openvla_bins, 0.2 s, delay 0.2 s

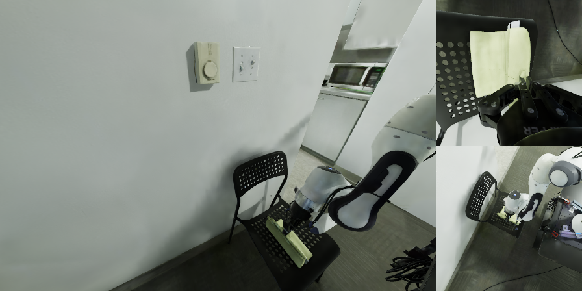R 310 394 635, -29 89 35, -85 -7 -52, 9. Camera 492, -1 -86 -51

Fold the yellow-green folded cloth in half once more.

138 127 133 115 116 149 1
